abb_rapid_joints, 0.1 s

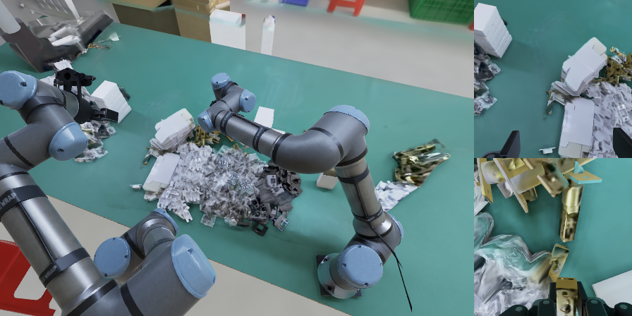R joints -44 -131 -69 -82 88 -4, 581 20 90, -11 -18 -98, 77 -63 3, 22. L joints -45 -53 -110 -86 69 42, 376 428 439, 49 -2 -87, -3 -100 1, 88. Camera -142 -27 1057, 53 3 -85, 3 -100 -2
T_ROB_R: MoveAbsJ [-43.7,-131.0,-68.7,-82.4,87.5,-4.1], vmax, fine, tool0;
T_ROB_R: g_MoveTo 21.7;
T_ROB_L: MoveAbsJ [-45.3,-52.8,-109.8,-86.2,69.0,41.6], vmax, fine, tool0;
T_ROB_L: g_MoveTo 87.6;

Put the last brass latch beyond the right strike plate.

T_ROB_R: MoveAbsJ [-43.7,-130.9,-68.5,-82.7,87.5,-4.1], vmax, fine, tool0;
T_ROB_R: g_MoveTo 0.0;
